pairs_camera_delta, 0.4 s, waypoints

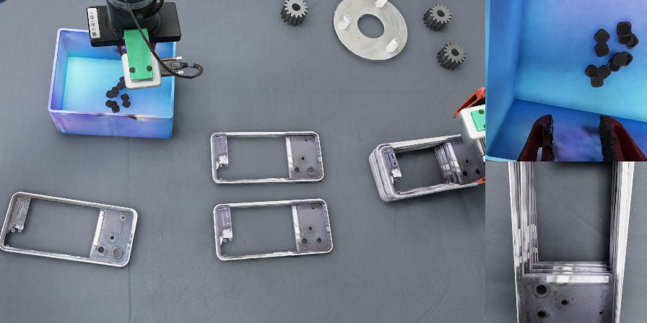R 334 -24 698, -35 35 87, -18 -94 30, 93. L -145 -149 673, -16 32 93, -97 14 -21, 23. Camera 696, 17 -33 -93

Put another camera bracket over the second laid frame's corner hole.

R: position x=+3 y=+0 z=+0 rotation rx=-0.1 ry=+0.2 rz=+0.3 grip=+1 | L: position x=-33 y=+10 z=+50 rotation rx=-0.4 ry=+0.1 rz=+2.6 grip=+1
